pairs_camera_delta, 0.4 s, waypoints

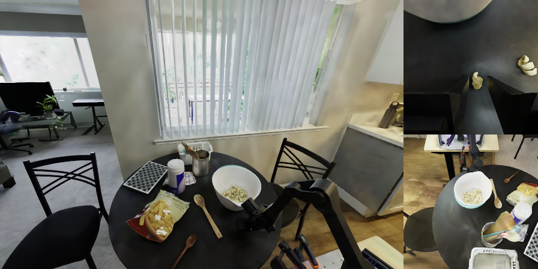R 257 478 844, -2 58 81, 100 -1 3, 27. Camera 810, 1 -91 -42

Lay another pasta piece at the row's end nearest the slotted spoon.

position x=+9 y=-112 z=-53 rotation rx=+0.0 ry=-6.5 rz=-3.9 grip=+1
